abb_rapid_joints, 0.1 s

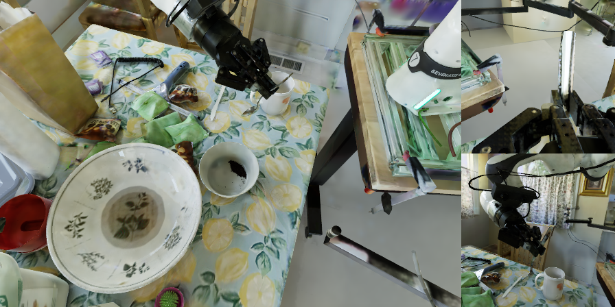R joints -33 43 44 -97 22 82 45, 444 208 255, -74 58 -33, 61 79 2, 15. Camera 498 535 621, 2 -45 -89, -100 -7 1
MoveAbsJ [-32.7,43.1,44.2,-97.3,21.7,81.9,45.0], vmax, fine, tool0;
g_MoveTo 14.8;

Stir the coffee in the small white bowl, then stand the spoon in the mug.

MoveAbsJ [-36.3,37.5,44.0,-103.2,18.9,80.6,40.9], vmax, fine, tool0;
g_MoveTo 0.0;
